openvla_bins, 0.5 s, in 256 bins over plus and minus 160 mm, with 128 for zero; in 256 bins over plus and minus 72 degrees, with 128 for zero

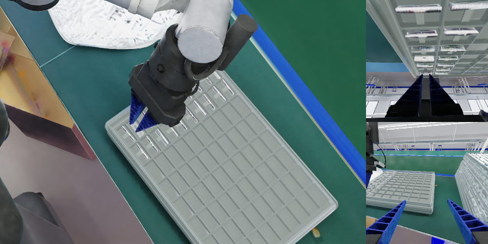R 54 281 901, 64 -59 50, 74 65 -18, 103. L -85 4 1052, -40 55 74, 61 76 -23, 17. Camera 1105, 0 -30 -96

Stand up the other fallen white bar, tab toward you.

128 128 128 128 128 128 255 129 128 134 128 128 128 43
